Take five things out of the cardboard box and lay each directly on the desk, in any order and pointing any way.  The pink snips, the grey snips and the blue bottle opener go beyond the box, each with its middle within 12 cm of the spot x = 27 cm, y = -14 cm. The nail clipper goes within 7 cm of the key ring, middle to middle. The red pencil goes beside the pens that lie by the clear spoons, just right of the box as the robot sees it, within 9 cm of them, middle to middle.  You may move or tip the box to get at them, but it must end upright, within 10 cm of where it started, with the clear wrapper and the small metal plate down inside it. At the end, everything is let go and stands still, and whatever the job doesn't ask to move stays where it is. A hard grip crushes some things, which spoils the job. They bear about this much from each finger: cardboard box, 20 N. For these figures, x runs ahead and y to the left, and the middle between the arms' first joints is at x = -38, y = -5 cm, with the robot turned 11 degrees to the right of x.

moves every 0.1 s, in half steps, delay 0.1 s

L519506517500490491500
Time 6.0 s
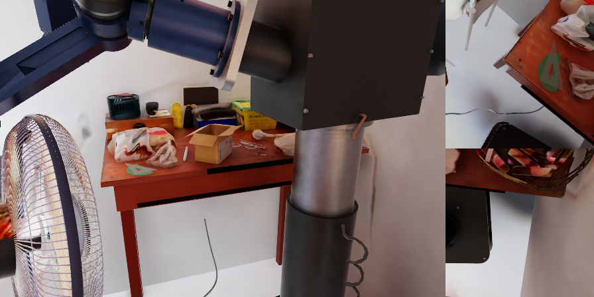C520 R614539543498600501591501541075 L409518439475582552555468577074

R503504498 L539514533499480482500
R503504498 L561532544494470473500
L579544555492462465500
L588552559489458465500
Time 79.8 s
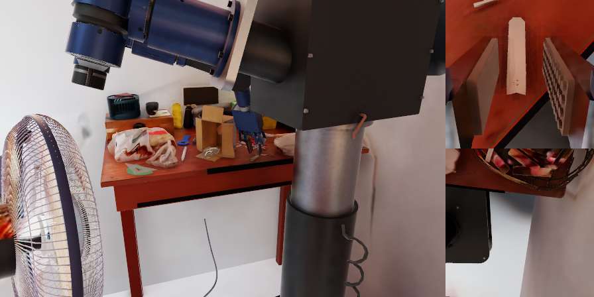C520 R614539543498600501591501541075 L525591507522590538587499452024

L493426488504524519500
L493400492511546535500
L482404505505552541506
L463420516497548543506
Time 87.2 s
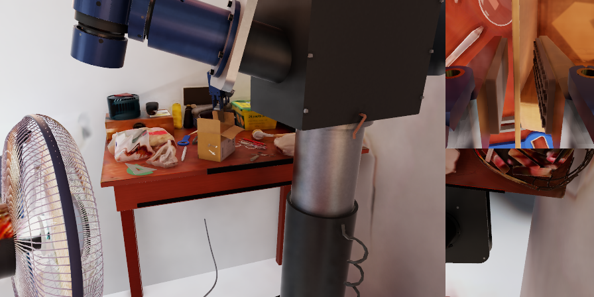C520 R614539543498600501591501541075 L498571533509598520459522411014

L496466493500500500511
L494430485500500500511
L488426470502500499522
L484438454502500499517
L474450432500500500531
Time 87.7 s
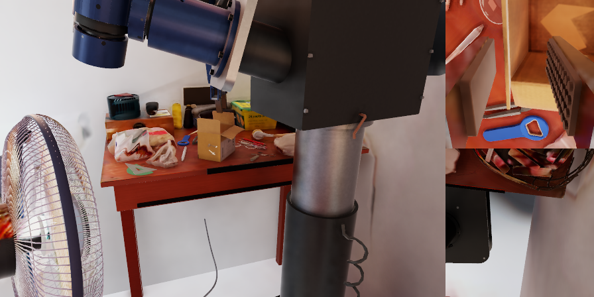C520 R614539543498600501591501541075 L496560527509598520459522412032

L471462411500500500524
L481482446502500499515
L493494488
hold
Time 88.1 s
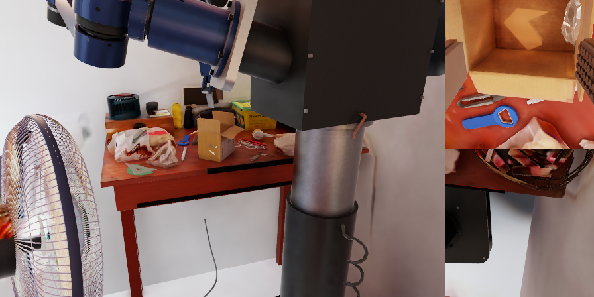C520 R614539543498600501591501541075 L492553515510598520459522412058

hold
hold
hold
hold
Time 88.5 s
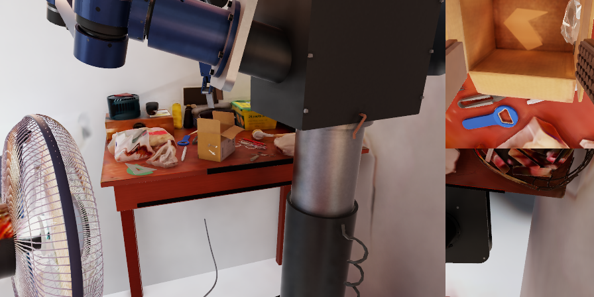C520 R614539543498600501591501541075 L492553514510598520459522412058

hold
hold
hold
hold
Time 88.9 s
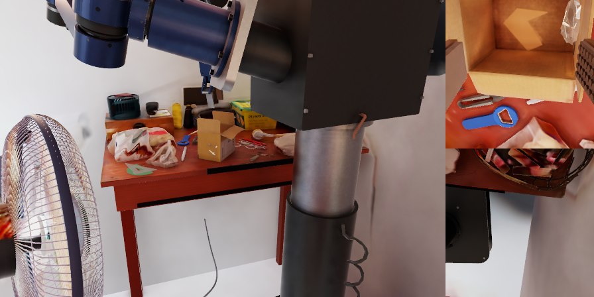C520 R614539543498600501591501541075 L492553514510598520459522412058

hold
hold
hold
hold
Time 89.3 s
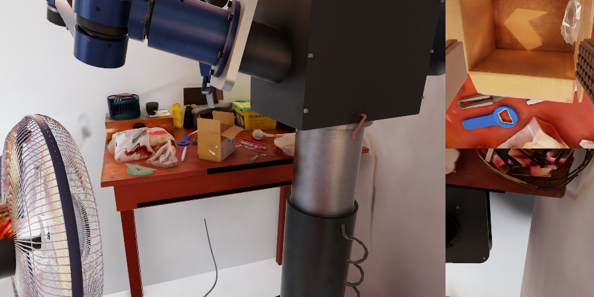C520 R614539543498600501591501541075 L492553514510598520459522412058

done
